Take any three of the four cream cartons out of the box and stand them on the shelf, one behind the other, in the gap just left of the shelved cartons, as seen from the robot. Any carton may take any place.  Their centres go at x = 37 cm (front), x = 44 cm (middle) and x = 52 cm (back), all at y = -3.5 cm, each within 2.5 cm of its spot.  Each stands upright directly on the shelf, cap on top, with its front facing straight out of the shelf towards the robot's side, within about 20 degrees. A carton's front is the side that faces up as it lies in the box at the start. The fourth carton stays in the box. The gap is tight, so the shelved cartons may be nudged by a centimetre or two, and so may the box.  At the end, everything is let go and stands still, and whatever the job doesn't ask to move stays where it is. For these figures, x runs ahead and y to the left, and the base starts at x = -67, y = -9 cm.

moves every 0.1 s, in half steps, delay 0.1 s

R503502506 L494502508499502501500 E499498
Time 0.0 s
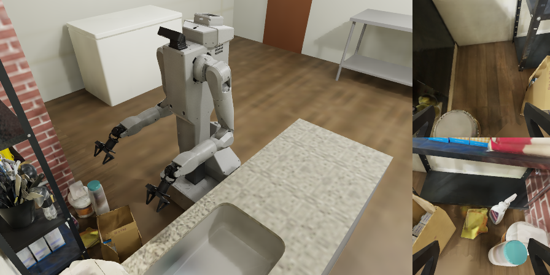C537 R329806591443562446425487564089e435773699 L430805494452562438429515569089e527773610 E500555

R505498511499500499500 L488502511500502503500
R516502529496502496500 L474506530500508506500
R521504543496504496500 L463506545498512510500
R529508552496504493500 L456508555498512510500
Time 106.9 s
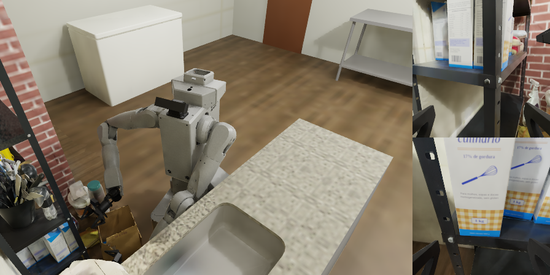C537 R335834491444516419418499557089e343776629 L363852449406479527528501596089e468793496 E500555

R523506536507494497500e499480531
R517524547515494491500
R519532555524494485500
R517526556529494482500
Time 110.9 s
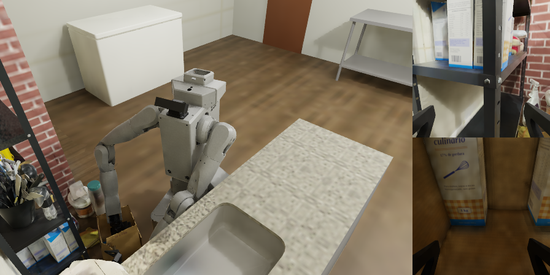C537 R362931539507598520407514465089e346790591 L363852449406479527528501596089e468793496 E500555

R525540488504492489500e535540481
R524534489502496490500e537540494
R529536502503500488500
R524542520507500490500
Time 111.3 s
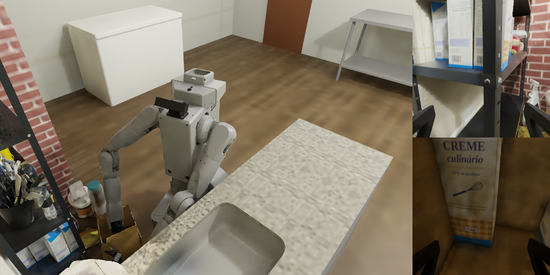C537 R366938535513596523411522461089e353797585 L363852449406479527528501596089e468793496 E500555

R526534512505500491500
R519524498501500493500
R521518493501500493500e526524499
R516514492501500493500e526524503
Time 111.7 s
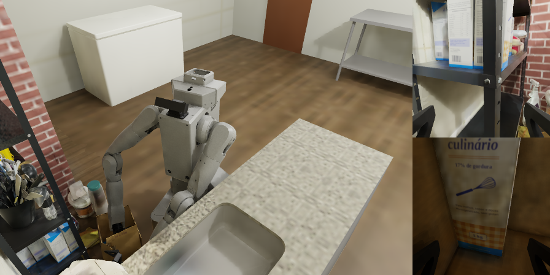C537 R368945539517595527411527462089e358801583 L363852449406479527528501596089e468793496 E500555

R519516502501502493500
R519518513504502494500
R519518507502502495500
R516514497499500494500
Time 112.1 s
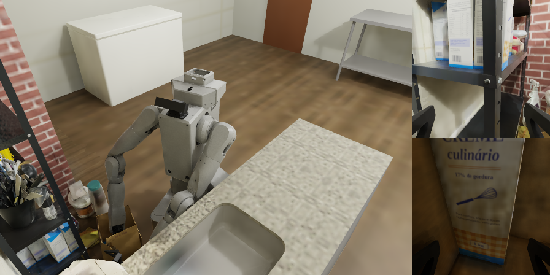C537 R370948540520594528411530464089e362804582 L363852449406479527528501596089e468793496 E500555

R515506495
R509502496
R506500495
R507500497
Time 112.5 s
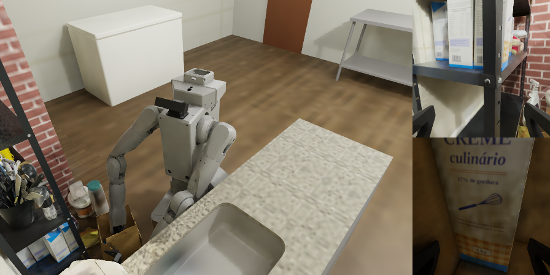C537 R371949540521594528412531464089e363805581 L363852449406479527528501596089e468793496 E500555

R507500497
R507500497
R505500497
R505500497
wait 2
R504506498
R508510498502502499500
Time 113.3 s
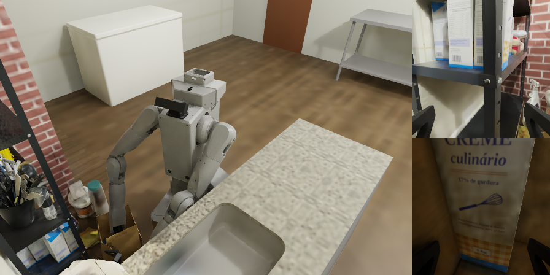C537 R371949540522594528412531464089e364806581 L363852449406479527528501596089e468793496 E500555

R517518494501504497500
R522524490501504497500
R522528494
R519528498
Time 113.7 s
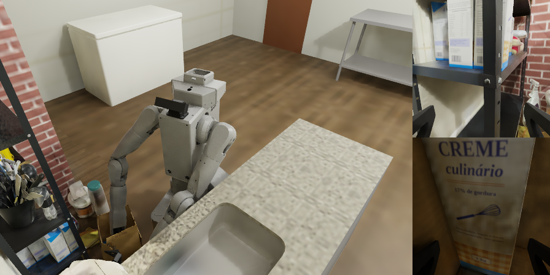C537 R372952538523593528412532466089e368808578 L363852449406479527528501596089e468793496 E500555

R513526500
R512524503
R511520506
R511518506
